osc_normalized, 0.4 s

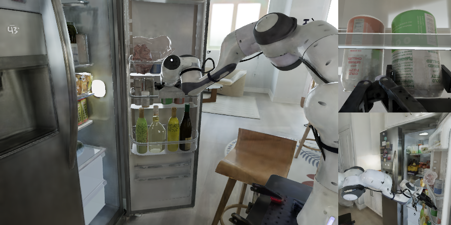R 814 -362 989, 56 -64 -52, 73 68 -4, 67. Camera 76 626 1242, 56 -77 -30, -80 -59 3

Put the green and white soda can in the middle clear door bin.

[-0.001, 0.000, -0.005, -0.001, 0.001, 0.006, 0.38]
